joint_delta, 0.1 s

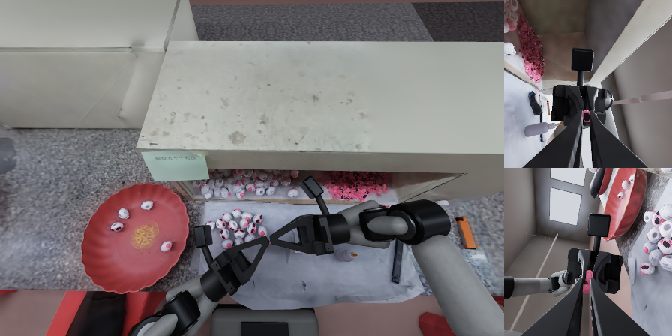R joints -15 19 -15 -83 33 73 -79, 418 3 116, -17 98 -3, 22 1 -97, 8. L joints 19 36 -16 -111 96 29 -32, 411 28 111, 61 -76 23, -18 15 97, 7. Camera 371 44 538, 43 2 -90, 2 -100 -1

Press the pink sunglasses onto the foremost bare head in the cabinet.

R493500493511499494493514 L500500500501499500499493
